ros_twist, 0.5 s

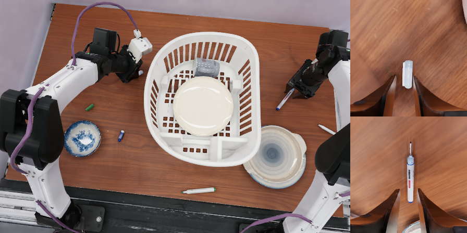R 475 -367 44, 17 -10 -98, -57 -82 -1, 28. L 501 190 21, 43 -47 -77, -74 -67 0, 27. Camera 144 3 778, 26 3 -96, 11 -99 0

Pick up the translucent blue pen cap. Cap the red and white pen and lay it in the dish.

right_twist: {linear: {x: 0.000, y: -0.001, z: -0.012}, angular: {x: 0.01, y: 0.02, z: -0.01}}
right_gripper: {position: 0.028}
left_twist: {linear: {x: 0.001, y: -0.001, z: -0.010}, angular: {x: 0.00, y: 0.02, z: -0.01}}
left_gripper: {position: 0.028}
